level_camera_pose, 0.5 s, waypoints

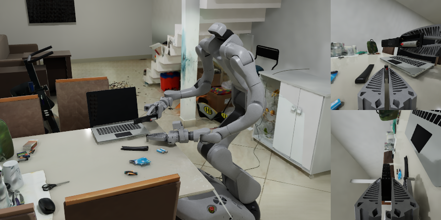R -104 701 1783, -32 -1 -95, -1 100 0, 34. L -96 801 1716, -99 8 12, 13 0 99, 12. Camera 843, 0 34 94, 100 0 0
R474675696468499405499600500034 L476700679401508512513500599012

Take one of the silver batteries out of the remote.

R474675696468500405499600500000 L476701679401508513513500599008
